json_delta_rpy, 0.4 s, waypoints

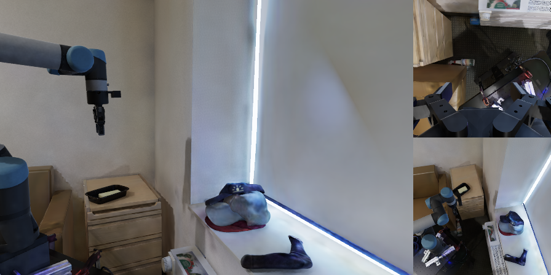R 340 6 425, 2 -3 -100, -60 -80 1, 85. Camera -384 -817 548, 88 45 -13, 45 -89 2

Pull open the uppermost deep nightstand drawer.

{"arm": {"position": {"x": 79.9, "y": 39.7, "z": -95.4}, "rotation": {"roll": -8.0, "pitch": -7.7, "yaw": 30.1}}}
